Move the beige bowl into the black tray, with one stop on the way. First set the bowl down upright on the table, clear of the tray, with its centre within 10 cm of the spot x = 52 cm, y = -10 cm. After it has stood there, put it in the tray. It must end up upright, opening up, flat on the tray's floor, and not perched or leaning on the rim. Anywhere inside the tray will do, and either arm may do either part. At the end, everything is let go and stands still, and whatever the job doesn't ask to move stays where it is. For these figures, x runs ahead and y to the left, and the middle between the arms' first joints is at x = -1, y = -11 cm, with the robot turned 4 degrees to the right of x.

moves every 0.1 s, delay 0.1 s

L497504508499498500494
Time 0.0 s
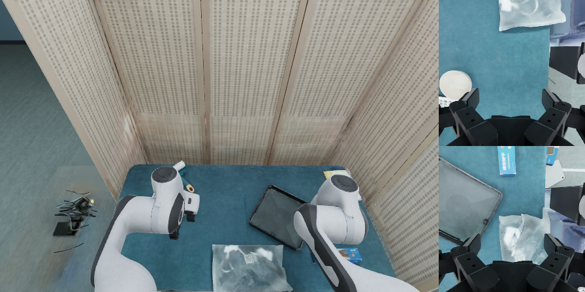C546 R589714343498600501495501400085e585630224 L466714348501600501493501400085e459630229

L495508517497496500494
L491515529496494500489
L488521540494492499495
L486526547493492499495
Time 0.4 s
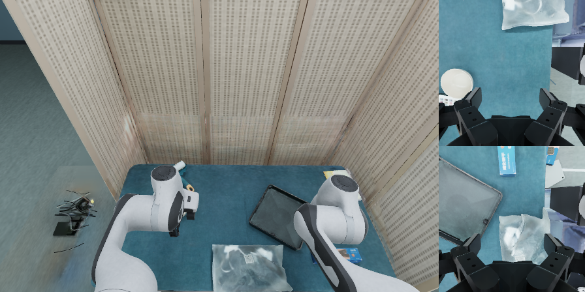C546 R589714343498600501495501400085e585630224 L465715352501600501497501400074e460628235

L486529550493492499494
L486530552493493500494
L487529551493493500495
L490523540494494500500
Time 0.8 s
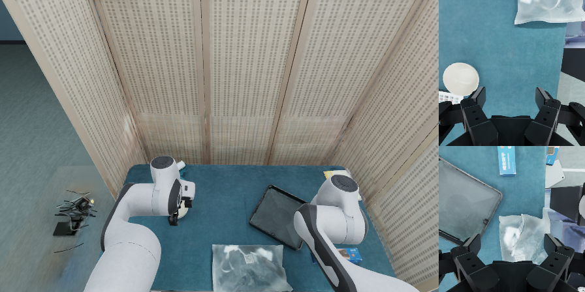C546 R589714343498600501495501400085e585630224 L461722365502600496503496400068e461624252

L490522540495494500494
L489522541496494499494
L488524544496493499495
L490521536496494499500
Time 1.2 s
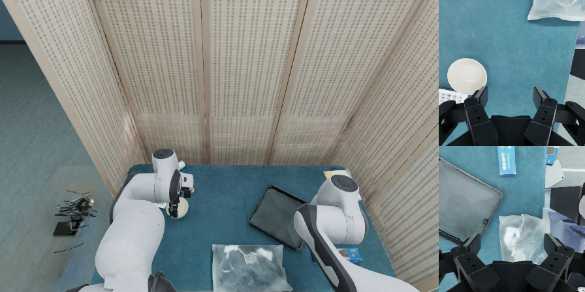C546 R589714343498600501495501400085e585630224 L457728375502600493507493401062e461623268

L491524538496494499495
L491526540496493499494
L491528544496492498495
L492524538496494498500
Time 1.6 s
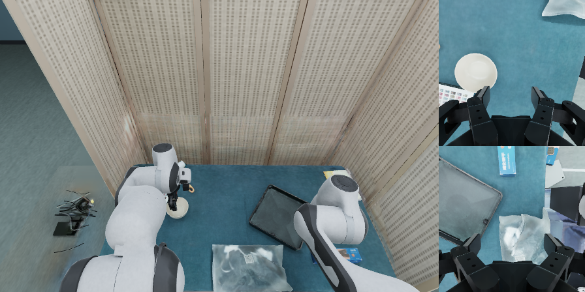C546 R589714343498600501495501400085e585630224 L454733385503599490512490401056e460624281

L491526539496494498495
L491528540495493499494
L490530543495493499495
L492525535496494499500
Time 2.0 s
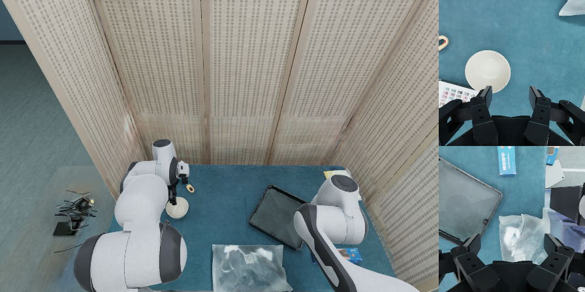C546 R589714343498600501495501400085e585630224 L451740395503599488517487402051e459628294

L492528535495494498494
L492529535494493498494
L491531537494492498494
L493527532495494498500
